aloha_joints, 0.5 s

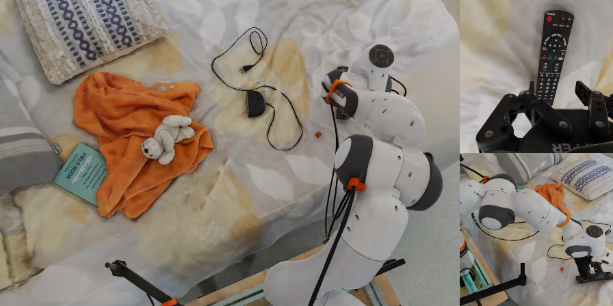R joints -51 48 13 -94 -13 154 -12, 579 -458 78, 22 -9 -97, 37 93 0, 68. Camera 96 172 1396, 29 -12 -95, -37 -93 0
[-0.898, 0.832, 0.233, -1.644, -0.218, 2.689, -0.202, 0.77]

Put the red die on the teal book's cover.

[-1.132, 0.572, 0.457, -2.078, -0.238, 2.712, -0.718, 0.76]
